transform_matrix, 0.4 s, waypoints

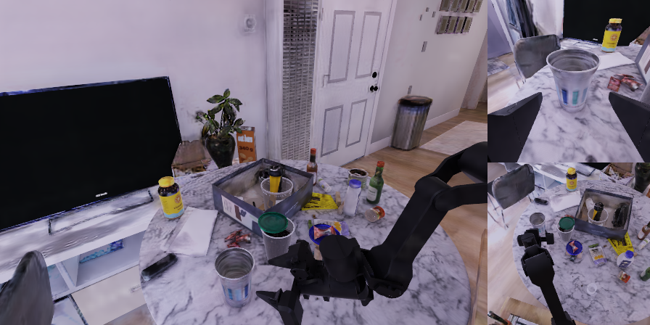R 419 323 106, 87 37 -32, 39 -92 0, 85. Camera 171 609 582, 66 -62 -43, -70 -71 -5
matrix: 0.294 0.391 0.872 0.419 0.125 -0.920 0.370 0.323 0.948 0.001 -0.319 0.106; gripper: 0.085

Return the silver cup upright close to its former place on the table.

matrix: 0.347 0.397 0.850 0.399 0.147 -0.918 0.369 0.315 0.926 -0.003 -0.376 0.157
